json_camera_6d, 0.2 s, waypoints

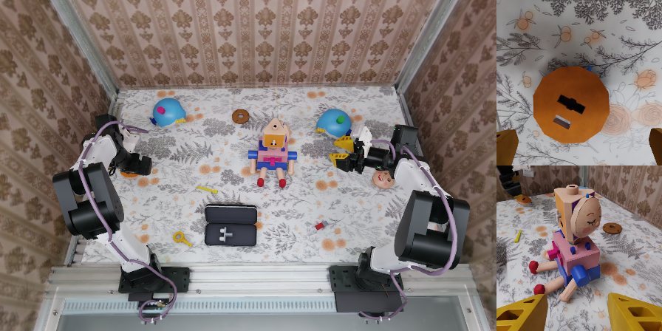R 256 -45 906, -86 -22 46, 44 -79 43, 41. L -392 7 1027, -8 28 96, 99 14 4, 91. Camera 958, -3 -49 -87
{"right": {"position": [0.256, -0.045, 0.906], "rotation": [-0.269, -0.571, -0.776, 0.439, -0.789, 0.429], "gripper": 0.041}, "left": {"position": [-0.392, 0.007, 1.027], "rotation": [0.122, -0.950, 0.287, 0.989, 0.139, 0.039], "gripper": 0.091}}

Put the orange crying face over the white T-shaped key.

{"right": {"position": [0.256, -0.044, 0.907], "rotation": [-0.272, -0.578, -0.769, 0.442, -0.786, 0.434], "gripper": 0.042}, "left": {"position": [-0.401, 0.003, 1.022], "rotation": [0.105, -0.953, 0.285, 0.987, 0.135, 0.088], "gripper": 0.091}}
